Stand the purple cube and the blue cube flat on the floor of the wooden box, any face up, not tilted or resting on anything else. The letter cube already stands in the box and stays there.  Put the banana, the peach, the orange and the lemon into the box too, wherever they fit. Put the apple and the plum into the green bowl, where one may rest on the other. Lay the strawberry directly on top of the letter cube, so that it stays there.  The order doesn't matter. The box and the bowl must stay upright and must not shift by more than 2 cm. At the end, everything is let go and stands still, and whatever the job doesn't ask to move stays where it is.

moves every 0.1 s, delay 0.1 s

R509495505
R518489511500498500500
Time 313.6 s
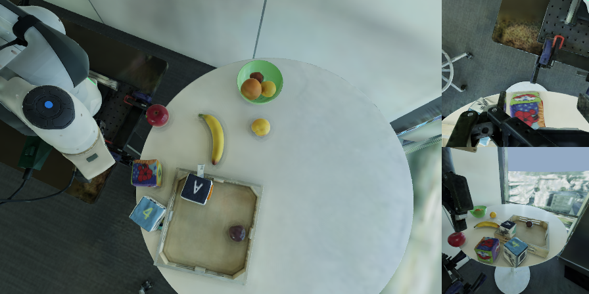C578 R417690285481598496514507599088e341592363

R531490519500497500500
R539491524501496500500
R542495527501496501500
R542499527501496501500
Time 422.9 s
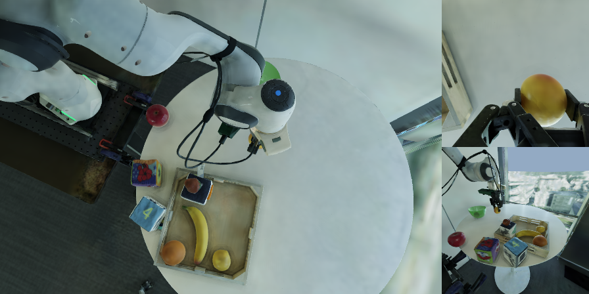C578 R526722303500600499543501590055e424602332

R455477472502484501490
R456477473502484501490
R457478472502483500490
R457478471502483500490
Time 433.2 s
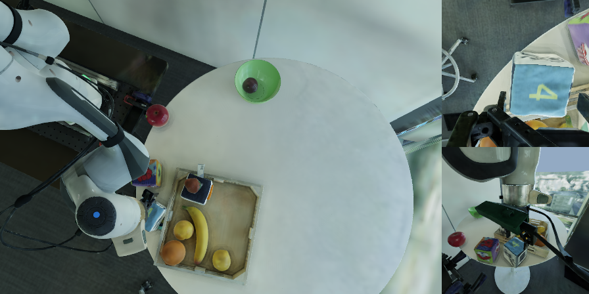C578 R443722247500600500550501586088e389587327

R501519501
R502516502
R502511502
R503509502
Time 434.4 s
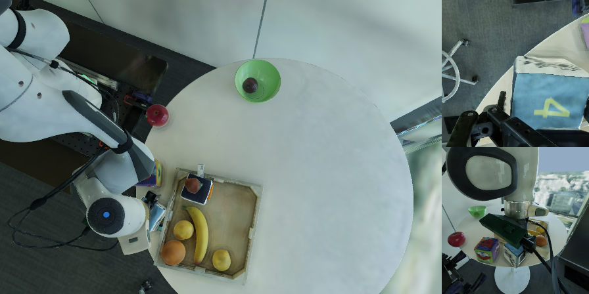C578 R442730247498600499550502586088e394589323

R503500503501500498460
R502500502501500499460
R501499502501499499460
R501498501500499500460
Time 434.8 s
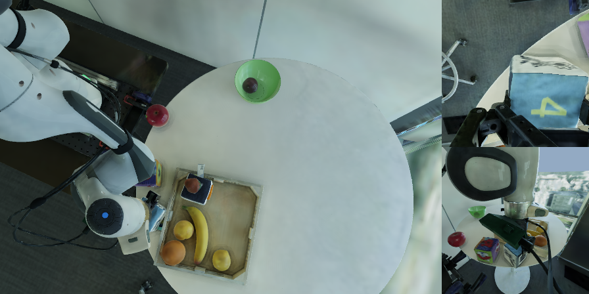C578 R443730247500600500551500586074e394589323

R500498501500499500460
R500498501500500500460
R500498501500500500460
R500498501
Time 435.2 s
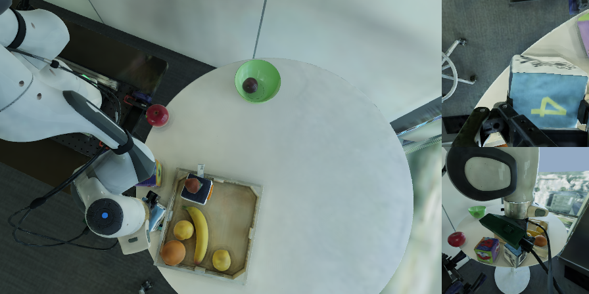C578 R443730247500600500551500586072e394589323

R500498501
R500498501
R500498501
R500498501
R499498501
R499498500
R498499500
R498499500
R498499500
R498499500
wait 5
R500490501
R500480500
R500460500
R500442500
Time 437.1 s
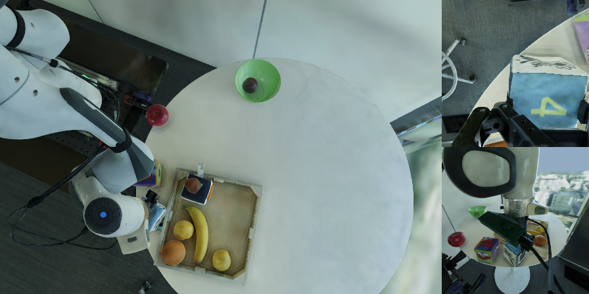C578 R443728248500600500551500586072e392588325

R506431499500499500490
R511428499500498500490
R523435501500496500490
R534445504500495501490
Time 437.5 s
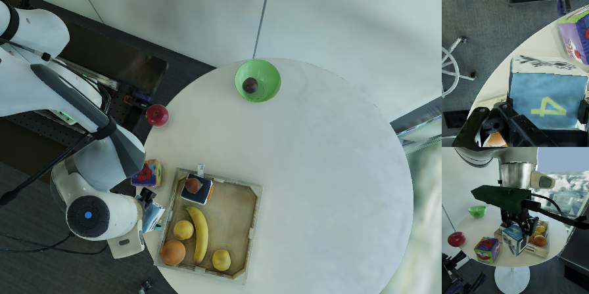C578 R444709248501600500550499587072e384585333

R544462505500494501490
R550475505500494502490
R550484503500494502490
R551492502501494502490
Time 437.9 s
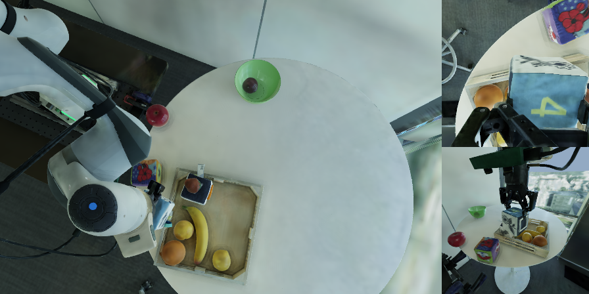C578 R455695251502600499544500590072e382584336

R553497500501494502490
R555501499501495502490
R557505499501495502490
R559507500501494502490
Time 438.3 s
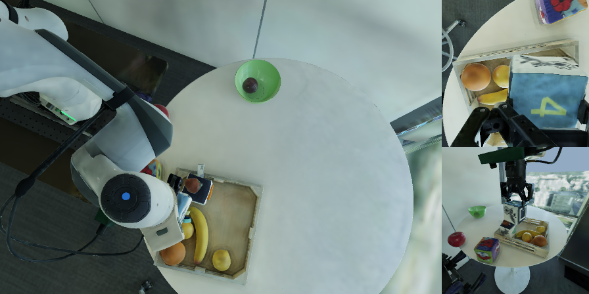C578 R468691253501600499538501592072e387585334

R558509500502494502490
R558514500502494501490
R558518500502495501490
R557521501502495501490
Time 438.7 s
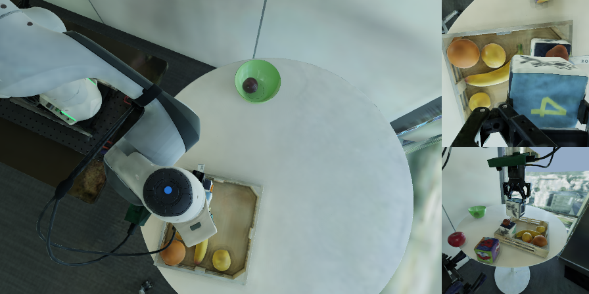C578 R482692255501600498532501595072e395588330

R555529502502495501490
R552535502502495501490
R547537501502495501490
R543543499502496500490
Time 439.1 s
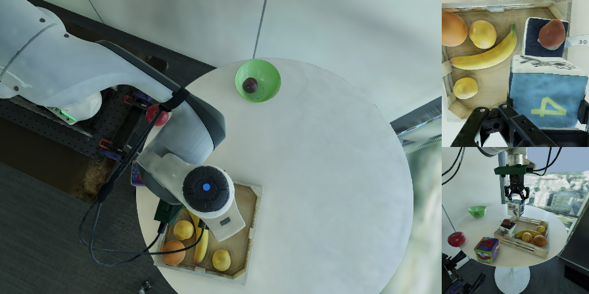C578 R494698257500600499526501596072e403592326

R540547498501496499490
R534552497501496499490
R528553498501497499490
R524550498500497499490
